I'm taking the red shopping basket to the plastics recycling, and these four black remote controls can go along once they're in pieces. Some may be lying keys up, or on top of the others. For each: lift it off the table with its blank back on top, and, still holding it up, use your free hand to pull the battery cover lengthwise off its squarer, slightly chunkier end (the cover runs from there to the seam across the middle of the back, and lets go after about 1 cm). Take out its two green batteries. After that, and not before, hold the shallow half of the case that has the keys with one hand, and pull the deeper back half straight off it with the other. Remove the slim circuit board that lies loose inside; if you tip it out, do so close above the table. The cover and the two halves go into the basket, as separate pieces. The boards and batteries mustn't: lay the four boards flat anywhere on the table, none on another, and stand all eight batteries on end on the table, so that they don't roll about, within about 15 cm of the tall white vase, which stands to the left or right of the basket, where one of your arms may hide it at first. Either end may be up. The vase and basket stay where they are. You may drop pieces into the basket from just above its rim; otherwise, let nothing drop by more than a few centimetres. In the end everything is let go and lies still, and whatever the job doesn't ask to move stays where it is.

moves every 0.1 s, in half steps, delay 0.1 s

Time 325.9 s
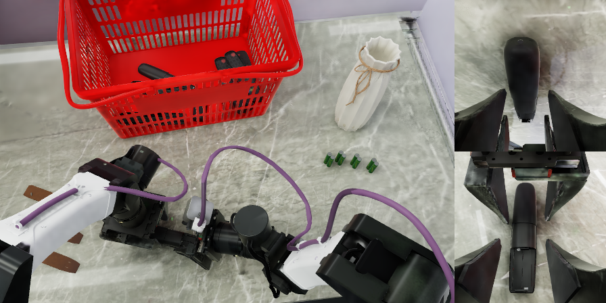C564 R477712306407527523524500597054 L467718309501600500525499597055

hold
R502504500
R504506500
R502506498
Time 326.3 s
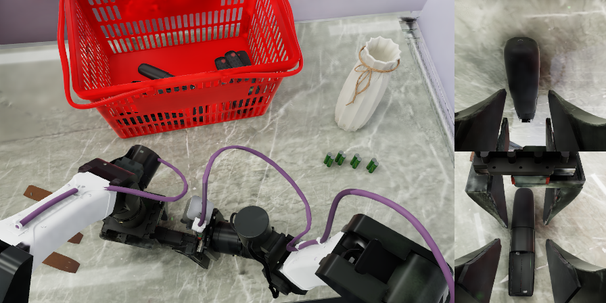C564 R477711306406526524525499597054 L467718309501600500525499597055

R502506498
R502504498
R504504498
R502504498
R502504498
R502504498
R502504498
R502504498
R502504498
R502504498
R502504498
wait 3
R494506500 L500502498
R488508501 L500504498
R482520503 L500506498
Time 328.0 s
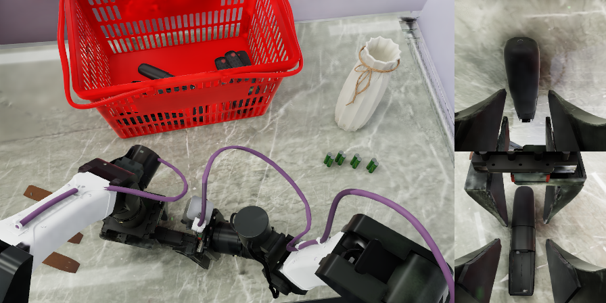C564 R477712306407527524525499597054 L467718309501600500525499597055

R476524507 L500510496498502502500
R475520511 L500510496
R479510513504502508500 L500510496
R483498513505502510500 L500510496
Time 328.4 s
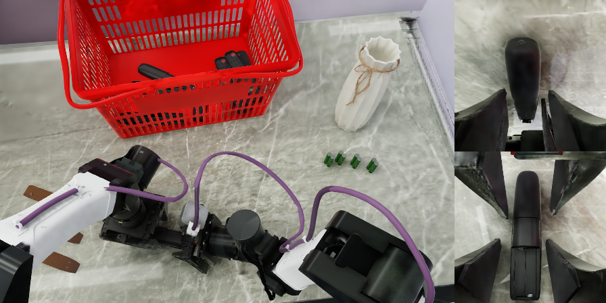C564 R476719305408531523524501597054 L467719309501600500525500597055

R487500511504502508500 L500510496
R491500510504502504500 L500510496
R492500508 L500510496
R494500506 L500510496
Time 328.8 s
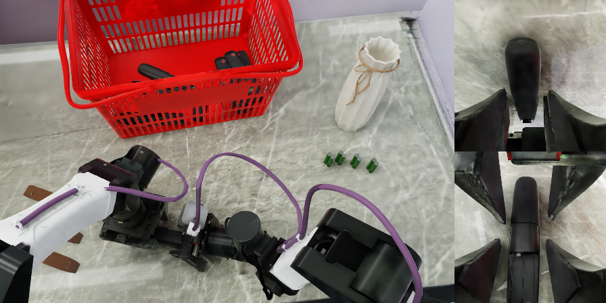C564 R474719306407527524524500597054 L467719309501600500525500597055

R494500506 L502508498
R494500506 L502508500
R494500506 L502506500
R496502506 L504502502
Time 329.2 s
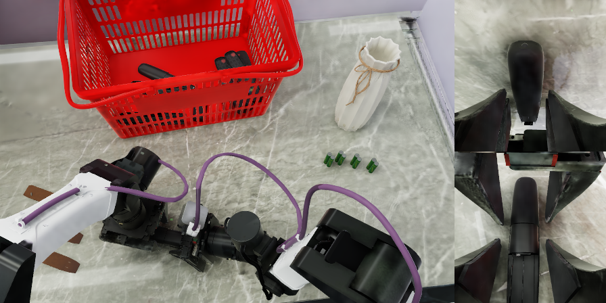C564 R474719306407527524525500597054 L467720308500600499525501597055

R498502504 L504500502
hold
hold
hold
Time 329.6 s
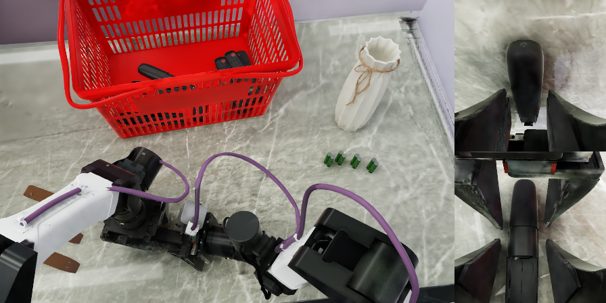C564 R474719307407526524525499597054 L467720308500600499526501597055

hold
R500502502500500500460 L500500502500500500460
R500502502500500500460 L500500502500500500460
R502502502500500500460 L498498502500500500460
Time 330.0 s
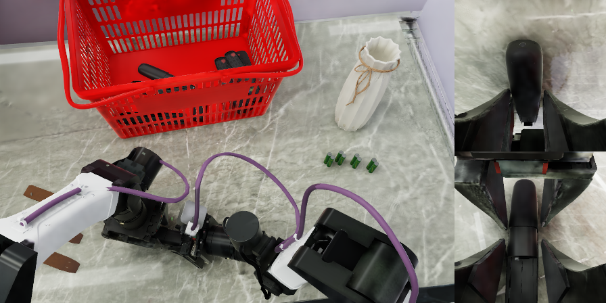C564 R473719307407526524525499597039 L467720308500600499526501597038

R502502502500500500466 L498498500500500500469
R502500502500500500466 L500498500500500500469
R502500502500500500466 L500500500500500500469
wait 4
R523552485487502481490
R544604469474502464490
R573650450461504448490
R602694432450506429490
R636730410439506412490 L500494500
R669768386426508395490 L500488500
R669766388428506396490 L498482500
R667758388428506398490 L498476500
R667756388430506398490 L496468504
R667756388430506398490 L492462504
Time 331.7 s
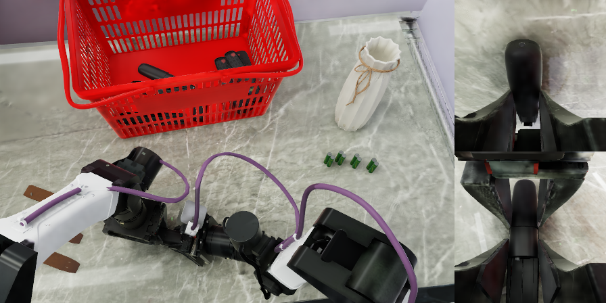C564 R473719307406526524525500597034 L467720309500600499526501597032

R667756388430506398490 L484456505
R669756388430506398490 L482450505
R671756386430506398490 L484452505
R673756386430506398490 L486452503
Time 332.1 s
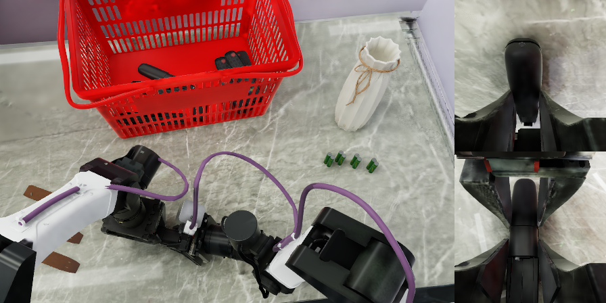C564 R472719307406526524525500597034 L466719309500600499526501597032

R673756384430506398490 L490462501
R673756384430506398490 L492472504
R673756384430506398490 L494474504
R673756384430506398490 L494474504
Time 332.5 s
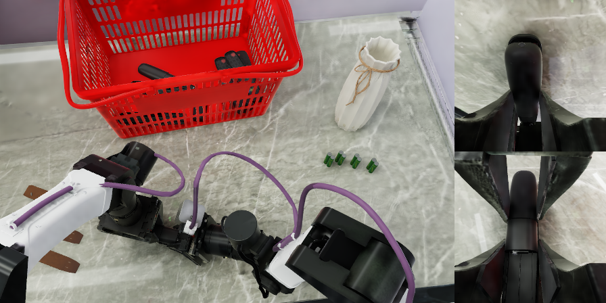C564 R472719307406526524525500597034 L466716309500600499527501596032

R673756384430506398490 L496476504
R673756386430506398490 L496484502
R673756384430506398490 L500494502
R673756384430506398490
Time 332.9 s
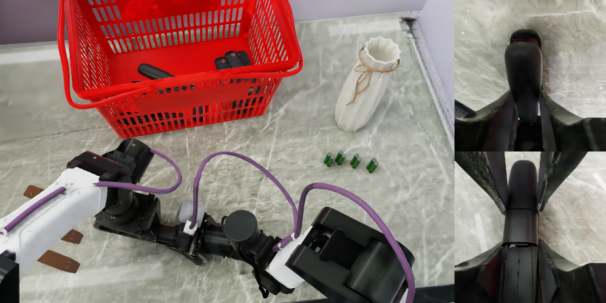C564 R472719307406526524525500597034 L465713309500600499527500596032

R673756384430506398490
R673756384430506398490
R673756384430506398490
R673756384430506398490
R673756384430506398490
R673756384430506398490
R673756384430506398490
R673756384430506398490 L476494507
R673756384430506398490 L451486509
R673756386430506398490 L428456528
R673756384430506398490 L421426541
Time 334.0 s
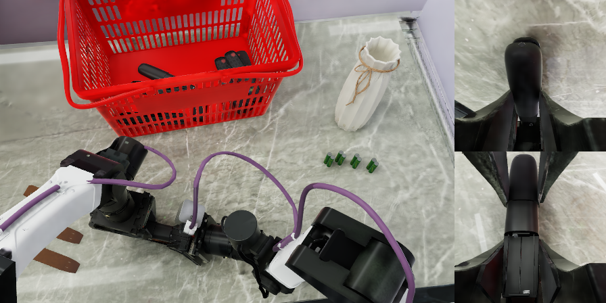C564 R472719307406526524525500597034 L461713310500600499525501597032

R633708412445506419490 L454392561504506498490
R594660439459504440490 L488378571504508498490
R562606462472504460490 L503370558510508497490
R533560482485502477490 L502380532510506497490
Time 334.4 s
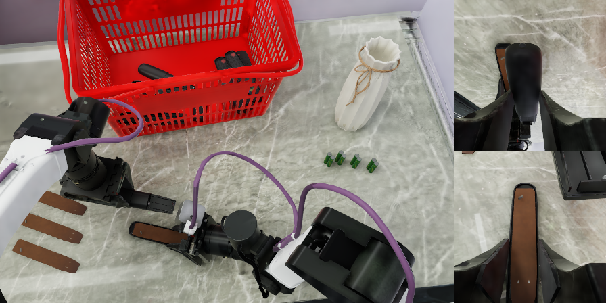C564 R472719307406526524525500597034 L454695324502600506523493597032

R521524491495502490490 L488382505518502493490
R508490498502500500490 L482370501531500488490
R508494496 L477356519549498485490
R508496496 L480342537561498482490
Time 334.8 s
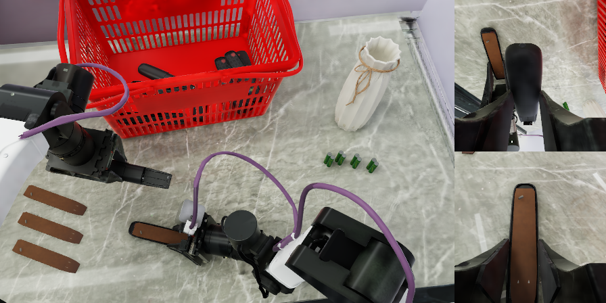C564 R472719307406526524525500597034 L452677328505598517523482596032

R508496494 L490354570569500482490
R508496494 L500370600571502482490
R506496494 L508394635573502484490
R508496494 L513402657577504485490
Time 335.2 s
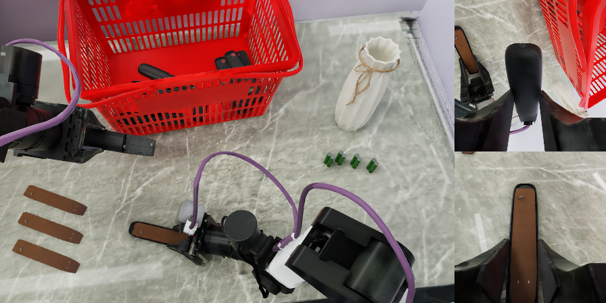C564 R472719307406526524525500597034 L449657335510589545517454587032

R508496494 L518416675577504487490
R508498494 L519426687575504486490
R506498494 L525450688563504490490
R502498496 L529462684553504491490
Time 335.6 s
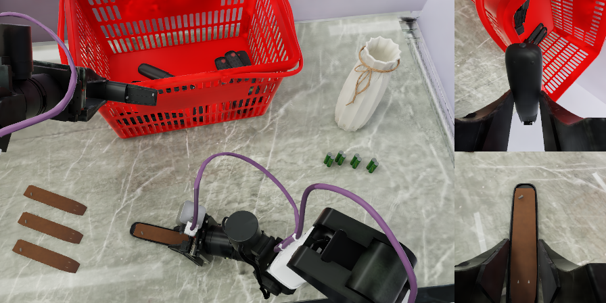C564 R473719307406526524525499597034 L450651355514573567514432572032

L528470662543504492490
L530476638534504494490
L526476606526502496490
L523472584524502495490
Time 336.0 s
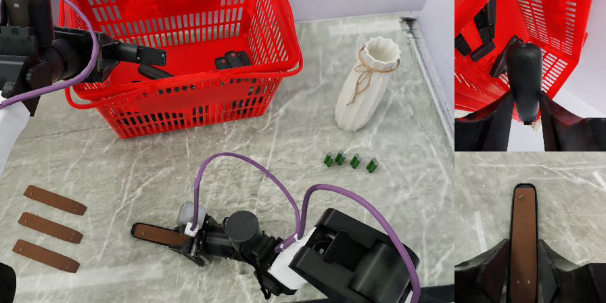C564 R473718306407527524525499597034 L452653376515565574513424564032

L519468557520502495490
L516470539518502495490
L514470529518502497490
L515472525516502497490
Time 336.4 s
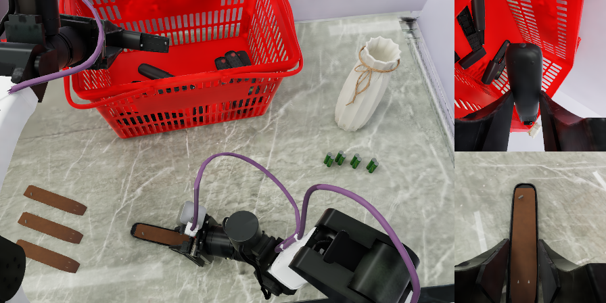C564 R473718306407527524525499597034 L453653382515564576513423562032

L515472525516502497490
L515472525516502497490
L515474523516502497490
L513480519512502497490
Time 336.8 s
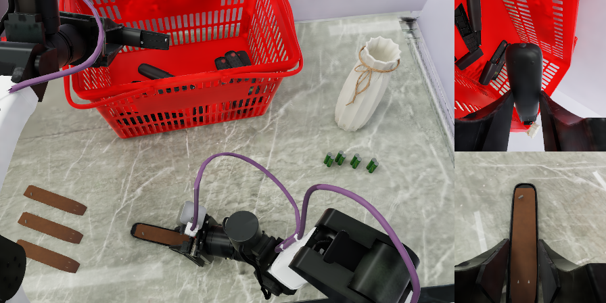C564 R473718306407527524525499597034 L454652383515561578513421560032

L507486512508502496490
L504492508
L500498504
hold
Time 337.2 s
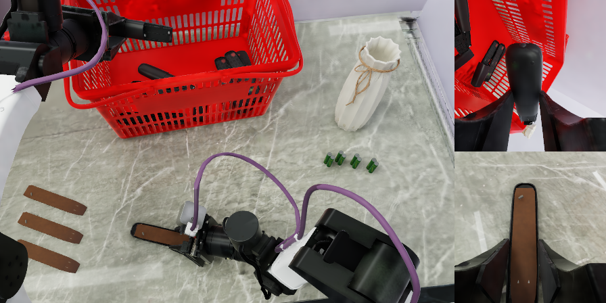C564 R473718306407527524525499597034 L455650385516558580512418557032

hold
hold
hold
hold
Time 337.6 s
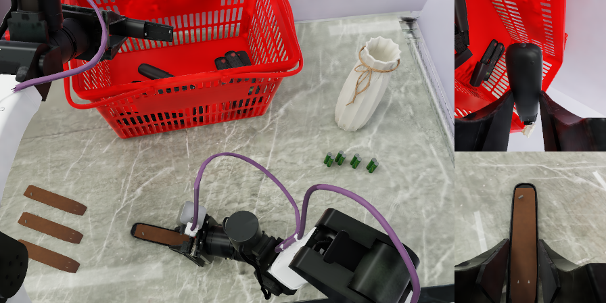C564 R473719306407527524525499597034 L455650385517557580512418556032

hold
hold
L498500498500498502515
L500500498500498502515
L500502498500498502514
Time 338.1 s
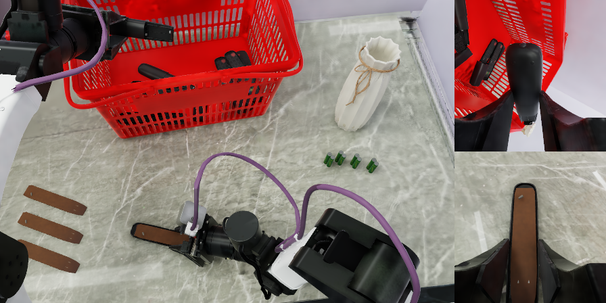C564 R473719306407527524525499597034 L455650385518557580512418556039

L496500498
L496500498
hold
hold
